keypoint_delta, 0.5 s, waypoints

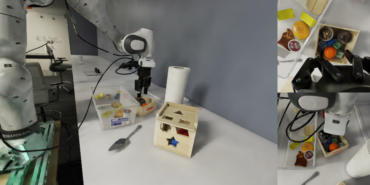R 35 272 738, -1 100 -2, 54 2 84, 66. Camera 374, 2 33 94, 100 -5 0

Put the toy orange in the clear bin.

R509521489502501497502499508
